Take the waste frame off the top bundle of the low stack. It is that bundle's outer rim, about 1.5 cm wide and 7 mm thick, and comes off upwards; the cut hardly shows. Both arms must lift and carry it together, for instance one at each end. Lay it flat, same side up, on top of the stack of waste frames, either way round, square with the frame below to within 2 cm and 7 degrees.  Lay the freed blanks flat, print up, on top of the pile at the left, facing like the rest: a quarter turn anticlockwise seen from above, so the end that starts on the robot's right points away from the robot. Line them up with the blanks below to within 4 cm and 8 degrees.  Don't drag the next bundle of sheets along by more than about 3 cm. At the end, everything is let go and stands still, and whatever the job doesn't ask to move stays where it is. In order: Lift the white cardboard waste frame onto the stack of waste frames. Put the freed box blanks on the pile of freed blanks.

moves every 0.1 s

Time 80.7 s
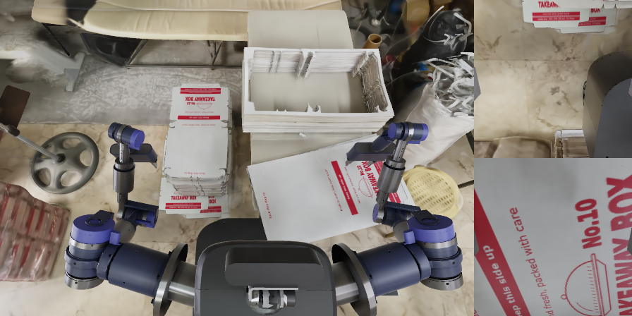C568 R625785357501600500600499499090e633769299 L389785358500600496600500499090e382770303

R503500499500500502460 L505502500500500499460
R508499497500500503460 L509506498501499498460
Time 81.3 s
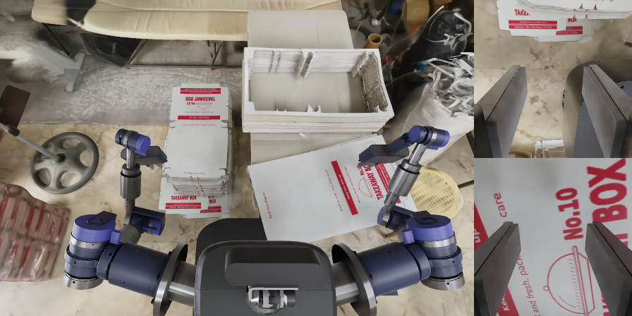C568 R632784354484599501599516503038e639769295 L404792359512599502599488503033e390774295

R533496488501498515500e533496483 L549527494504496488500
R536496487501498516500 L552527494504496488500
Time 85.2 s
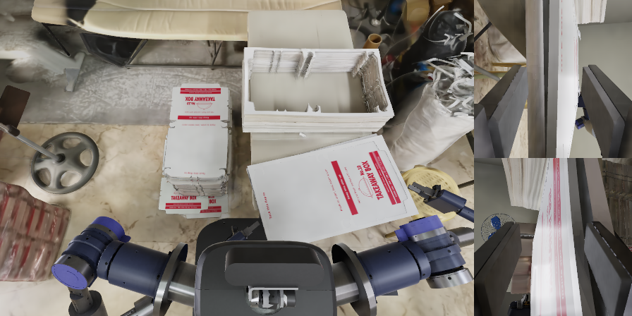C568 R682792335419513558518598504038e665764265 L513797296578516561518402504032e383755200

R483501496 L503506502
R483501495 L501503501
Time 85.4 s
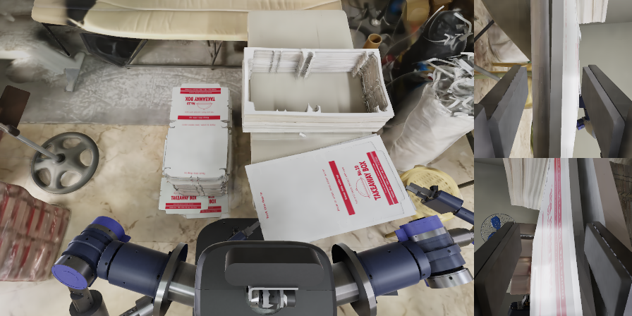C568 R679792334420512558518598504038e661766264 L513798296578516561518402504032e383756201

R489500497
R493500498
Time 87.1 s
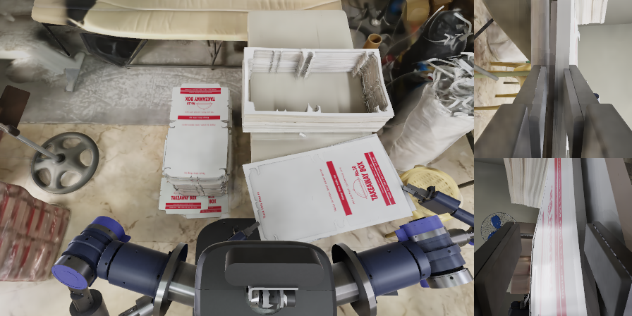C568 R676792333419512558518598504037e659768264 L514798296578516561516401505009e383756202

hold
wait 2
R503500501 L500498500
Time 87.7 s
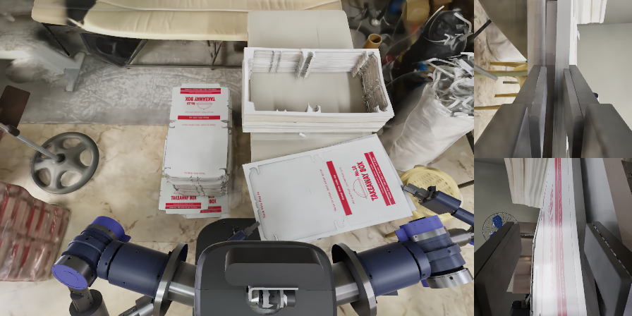C568 R678792334419511557517599504037e661766264 L514797296578516561516401504009e383756201

R521499506 L501486500
R521503505 L504486501
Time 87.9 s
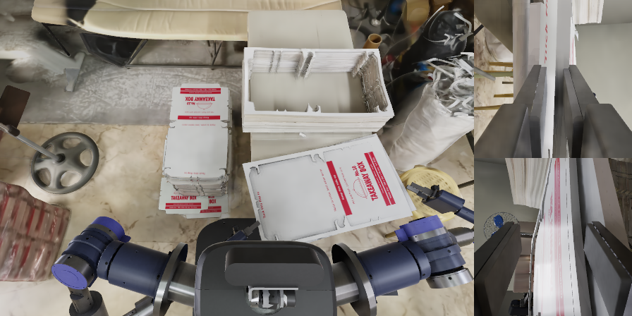C568 R682792335419511557516599504037e666763265 L514794296578516561517402504009e385754199

R519508505 L507487502
R512511503 L513491504
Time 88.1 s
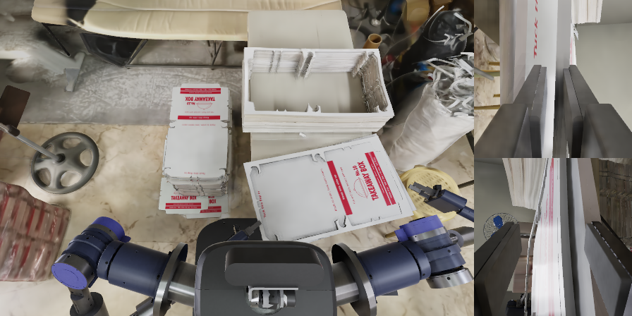C568 R685794335419511557517599504037e670760266 L516792297578516561517402505009e388752196

R506512501 L518495505
R502508500 L520497505
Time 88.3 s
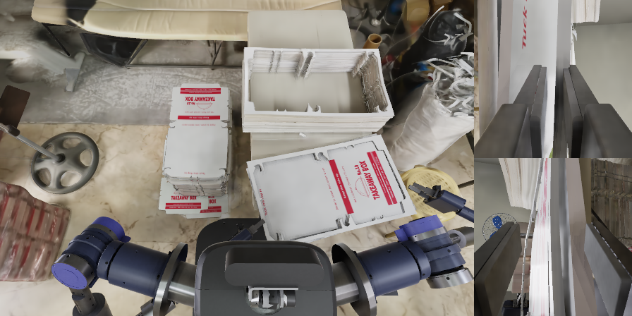C568 R686796336419511557516599504037e672759266 L520790298578516561517401504009e393752196

R502503501 L520498505
L517499504
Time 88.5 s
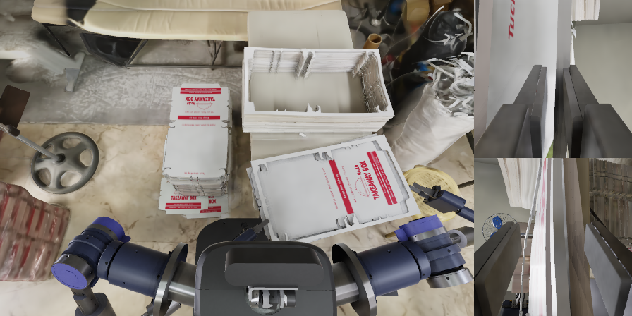C568 R686797336419511557516599504037e673759266 L524790298578516561516401505009e398752195

L514500504
L509500503
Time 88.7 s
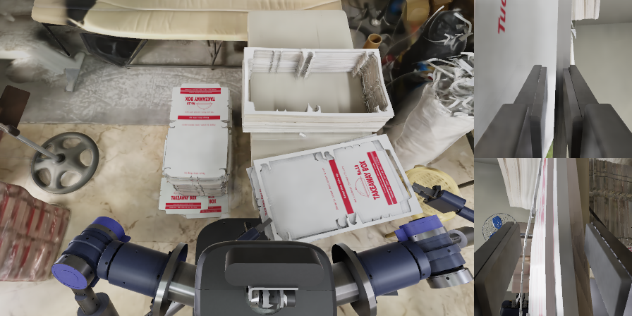C568 R686797336419511557517599504037e673758266 L526790299578516561516401505009e400753196

L504499501
L501500500
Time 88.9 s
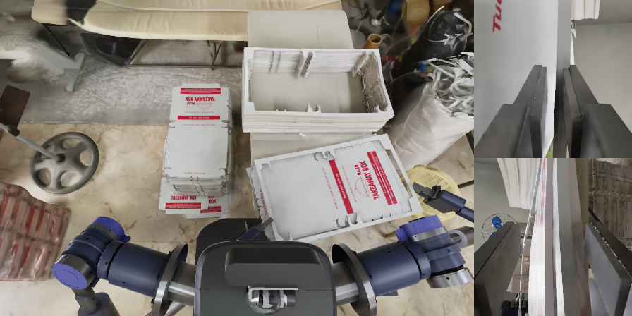C568 R686797336419511557517598504037e673758266 L527790299578516561516401505009e401753196

L501500500
R500500500500500501463
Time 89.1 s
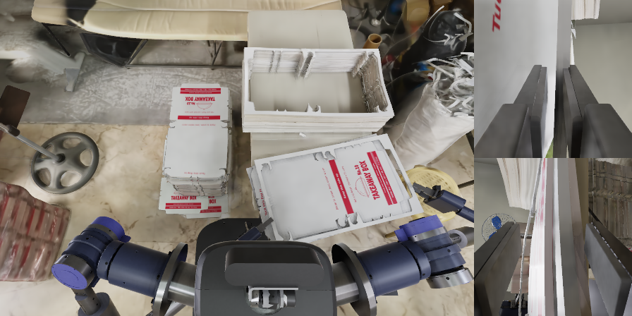C568 R686798336419512557517598504029e673758266 L527790299578516561516401505009e401753196

R500500500500500501463
R500499500500500500481
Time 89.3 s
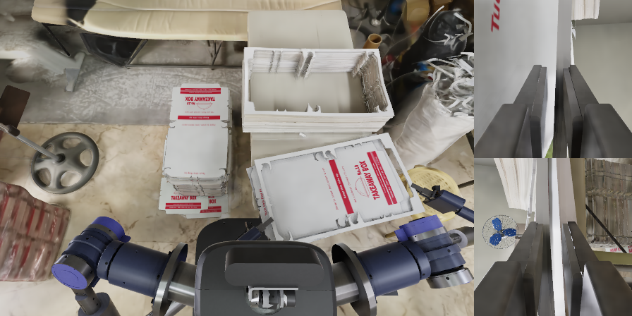C568 R686798336419512557516599502010e673758266 L527790299578515561516401505009e402753196

R500500500501500499491
R500500500501500500491
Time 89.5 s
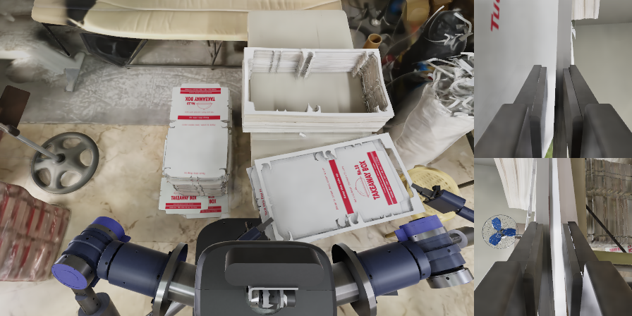C568 R686798336419512557516599502010e673758266 L527790299578515561516401505009e402753196

R500500500501500500491
hold
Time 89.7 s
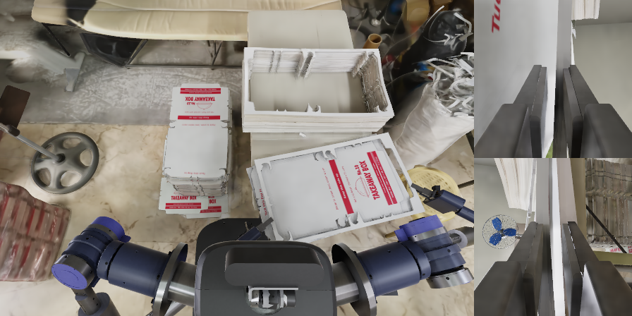C568 R686798336419512557516599502010e673758266 L527790299578516561516401504009e402753196

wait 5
R500497500 L499500500
R500494500501500499491 L499499500501500500492
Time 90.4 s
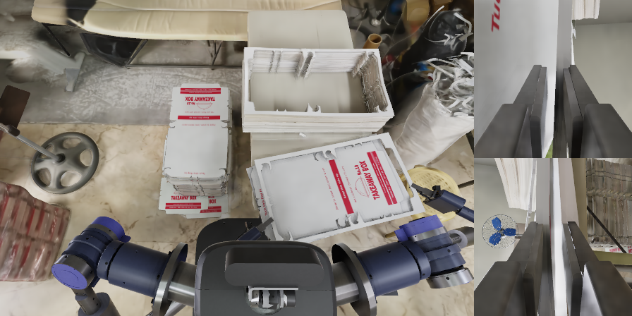C568 R686797336419512557516599502011e673759266 L527790299578515561516401504009e401753196

R499486500503501499491 L499495502503500499492
R498480499505501499491 L498492504505500498492
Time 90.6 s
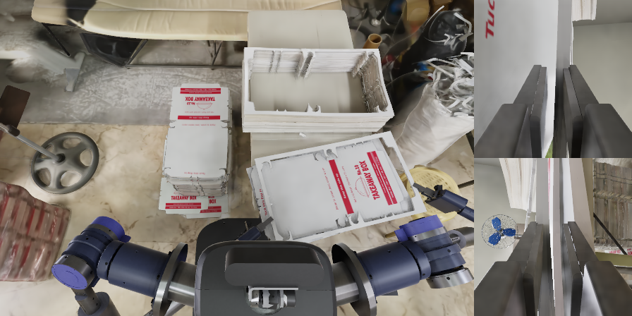C568 R686795336419512558517598504011e671760266 L527789300578514561516401503009e401753197

R495471499509502499491 L493486511509502499492
R493464499512503500491 L489481518512504500492
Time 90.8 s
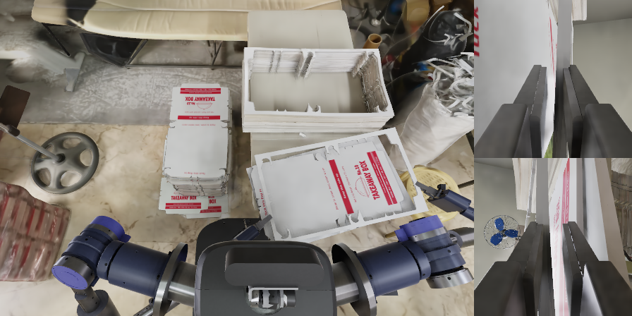C568 R685787336421508560518598512011e666763266 L525785303579508561515401494009e395758203

R488464503515505501491 L484475531515505501492
R485465506517506502491 L479472541517506502492
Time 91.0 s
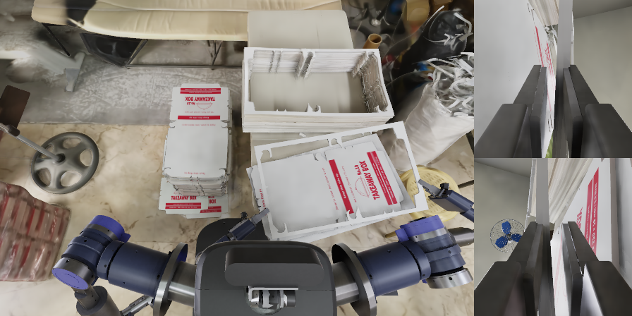C568 R683779336423500564519596523011e661766268 L522780310581502558515403482009e388764211

R484472517513506502491 L479473551513506501492
R484477527509505502491 L480475558509506501491
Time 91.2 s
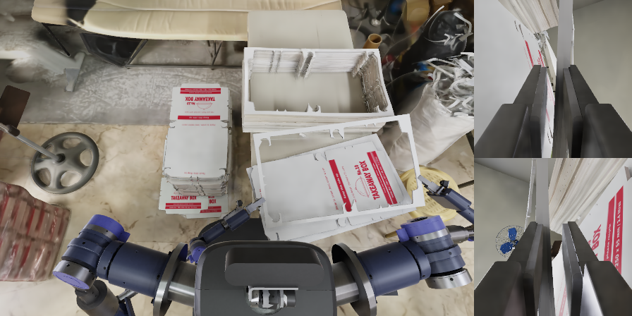C568 R680773340426493567519593530011e654769272 L517775321584498554515405473009e383769223

R484481538504504501491 L482478563505505501492
R486484544500504501491 L483482566501503500491
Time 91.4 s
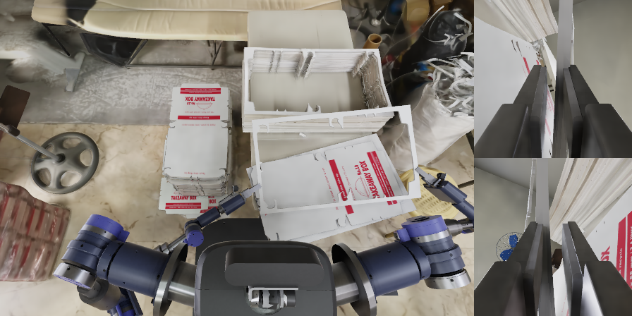C568 R677770349428491569519593532011e649770277 L514771335586498552515405471009e381773235

R486486547499504501491 L485484567499503500491
R486486549498503500491 L485484569499503500491
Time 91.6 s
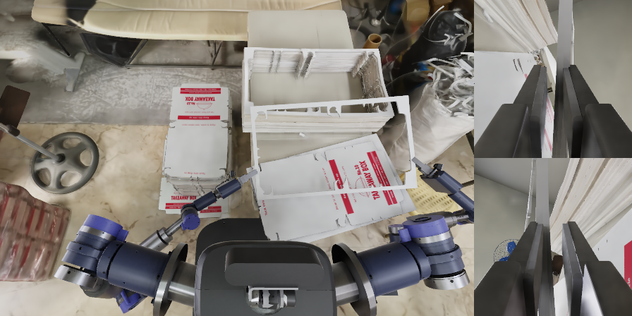C568 R674767359430492571520593530011e646770283 L511768349587498550514405472009e380776247

R485486550497503500491 L485483569499503500491
R485486549498503500491 L485483569499503500492
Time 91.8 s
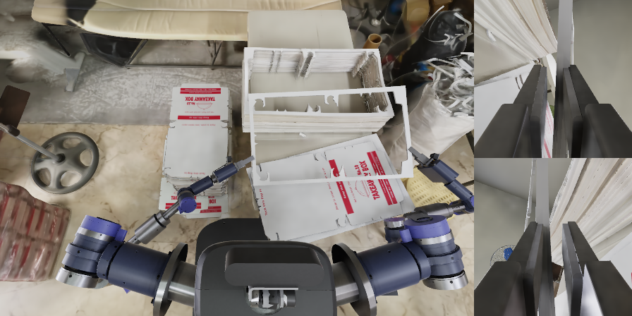C568 R671764370432494573521594528011e642770289 L508765363588499548513405473009e377776263

R485486549498503500491 L485483569498503499492
R486486549497503500491 L485484569498503500492
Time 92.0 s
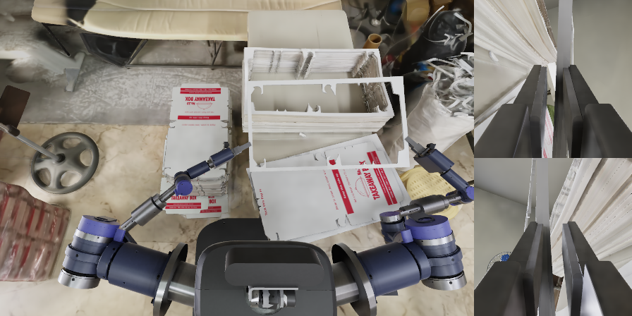C568 R669761380434495575522594526011e639768294 L505762377589499546513404474009e372773281

R486487549497503501491 L486485568498503500492
R487487550497503501491 L487485567497503500492
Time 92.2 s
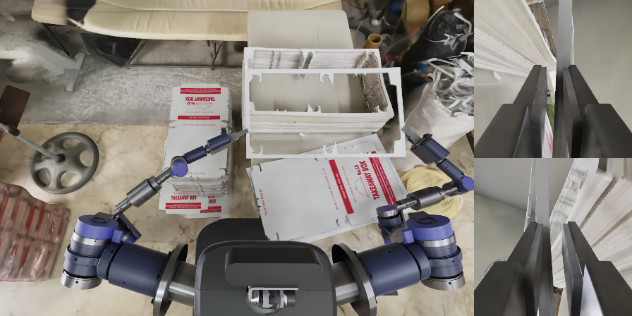C568 R666759390435497576522595523011e637767300 L502760392590501544512404476009e368767297

R490489551495502500491 L490487564495502500492
R493490551493501500491 L493488561493502499492e522489538
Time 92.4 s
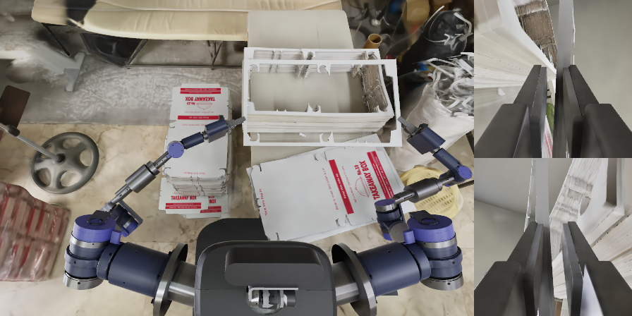C568 R664757399436499577522595520011e636765304 L500759402590502543513403479009e368764305

R497493550491501501491 L497491557492501499492e525488536
R499494551490500501491 L500492553491500500491
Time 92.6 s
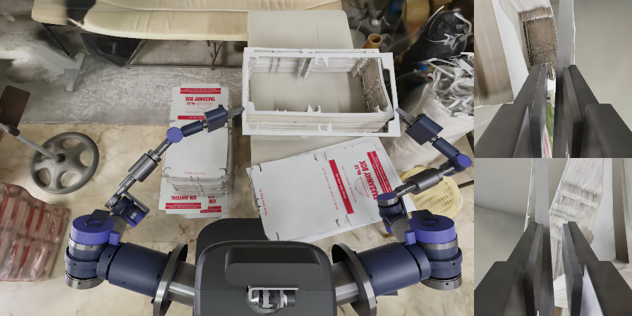C568 R663756409437503577523596514011e637762309 L500758414591505541512402485009e374762312

R501496549490500501491 L500494550490500500492
R502498547490500501491 L500495548491500500492
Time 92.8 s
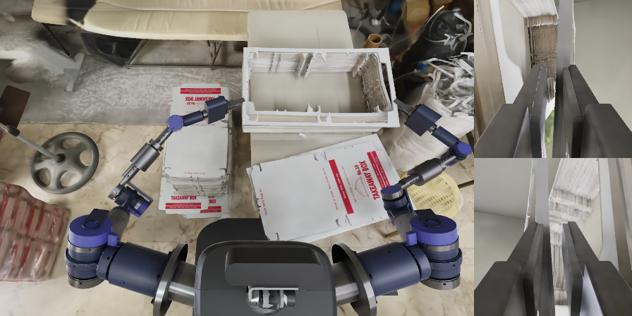C568 R664756422437510577522597505011e641756316 L500757427591509541513401494009e379756322

R502501540491500501491 L502499540492500500492e525484527
R502503533493500500491 L501502534493500500492e525487521
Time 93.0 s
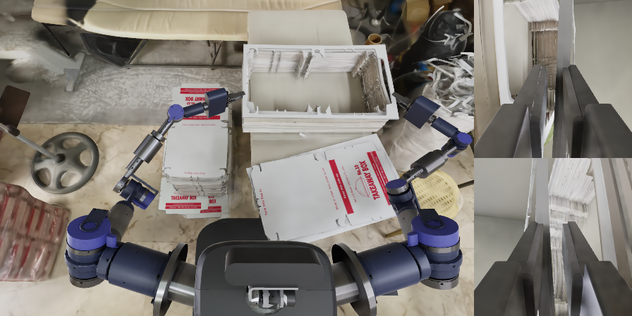C568 R664757430436515576522598500011e644752320 L500758435591512540513401500009e384753327

R501506523495500500491 L501505523495500500492
R501508515497500501491 L501506515
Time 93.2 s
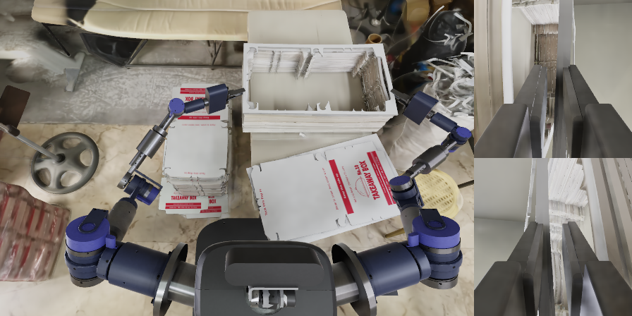C568 R664758434436517575522598497011e646749321 L501759439591513540513401503009e387751330

R501508508 L500506509
R500506503 L500505505499499500492
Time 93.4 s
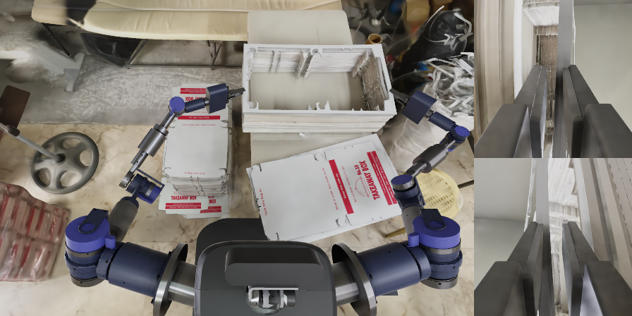C568 R664760436436517575522598496011e647748322 L501761440591513540513401503009e389751330

R500503501 L499503502
R500502501 L499501501
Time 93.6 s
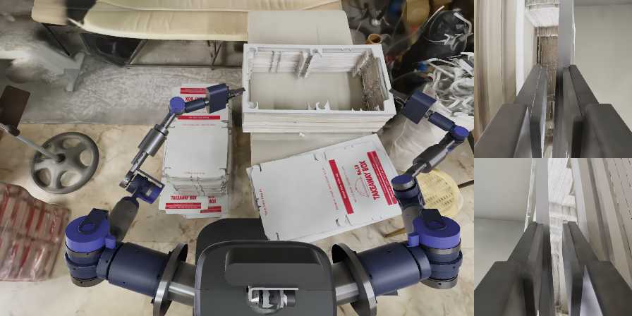C568 R664760436436517575522598496011e647748322 L501761440591514540513401503009e389751330

hold
hold
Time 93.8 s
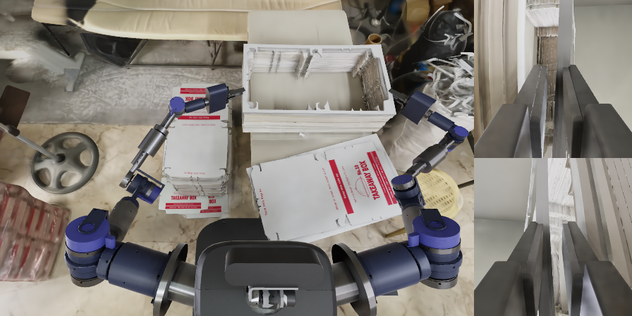C568 R664761436436517575522598496011e647748322 L500761440591514540513401503009e389751330

hold
hold
R500500500499500500514
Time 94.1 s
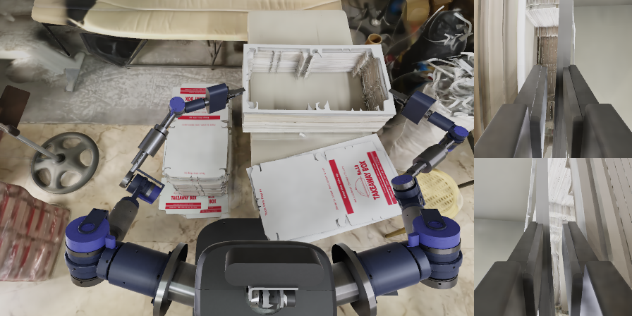C568 R664761436436517575522598496011e647748322 L500761440591514540513401503009e389751330

R501499500499501500508
R506497500
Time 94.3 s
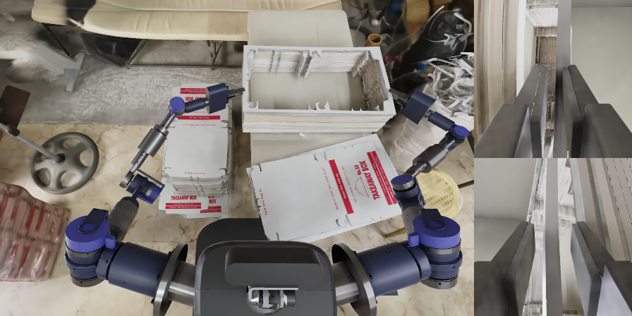C568 R664761436436518575523597496020e648748322 L500761440591513540512401505009e389751330

R512495500
R520495499 L501500500
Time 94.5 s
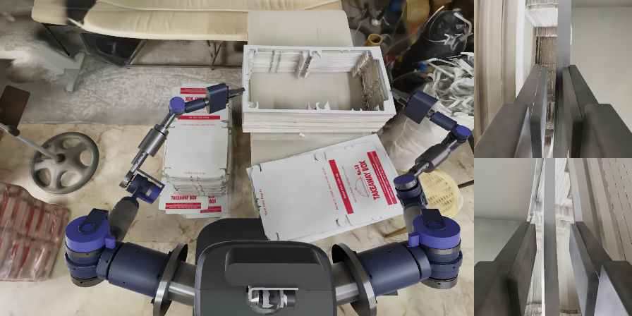C568 R667760436436518575522597496019e650746322 L501761440591513540512401505009e389751330

R526494499 L501499500501500502492
R520496500 L501496500501500510492
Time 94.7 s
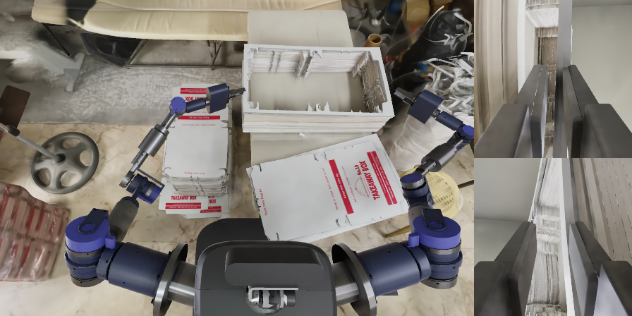C568 R671759435436517575522597496019e654744322 L501761440590514540514401503009e389751331

R511498500 L502494500499500516492
R505499500 L501496501501501524515
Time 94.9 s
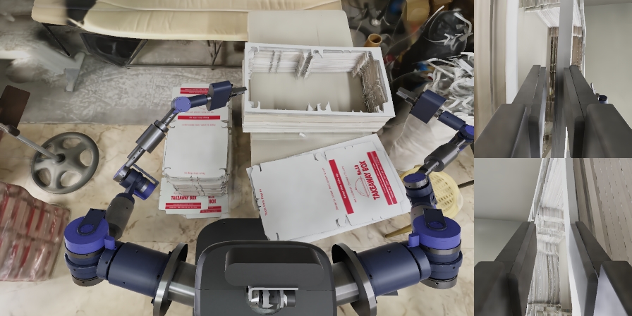C568 R673758435436517575522598497019e656743322 L502760440587529540530405504013e384743336

R502499500 L500499501501501528515
L497496502502500526507
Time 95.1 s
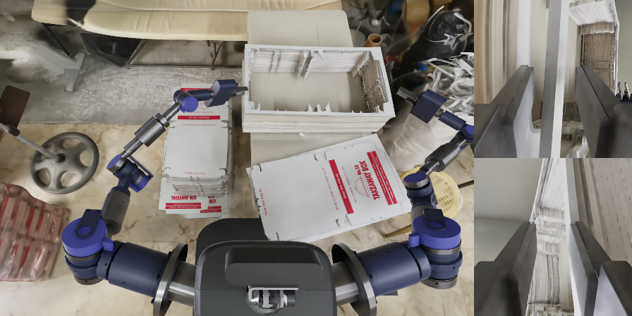C568 R674758435436517575522598497019e656743322 L502761440582543539545411504024e383737341

L495495503502500523500
L488496502501500513500e502487508
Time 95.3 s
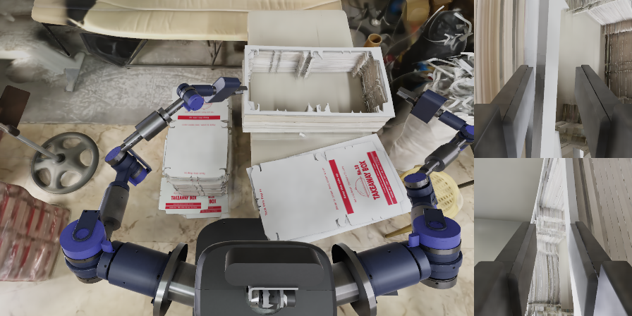C568 R674758435436517575522597497019e656743322 L501759440573556540561421501024e383729345

L481495502501499505500e493499499
L485500500
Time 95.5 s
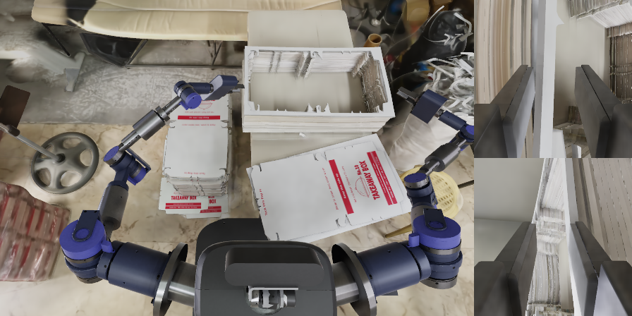C568 R674758435436517575522597496019e656743322 L497758441571558541563422500024e382729346

L491499500
L496499500
